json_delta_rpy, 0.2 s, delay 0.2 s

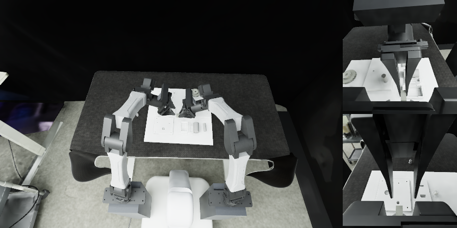R 400 -14 96, 0 88 -47, 100 0 -1, 10. L 408 27 129, -1 -89 -45, -100 3 -5, 37. Camera -122 18 969, 52 2 -85, 3 -100 -1

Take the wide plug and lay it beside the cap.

{"right": {"grip": 0.00}, "left": {"position": {"x": -0.2, "y": -3.4, "z": -1.3}, "rotation": {"roll": -0.1, "pitch": 0.0, "yaw": -0.3}}}
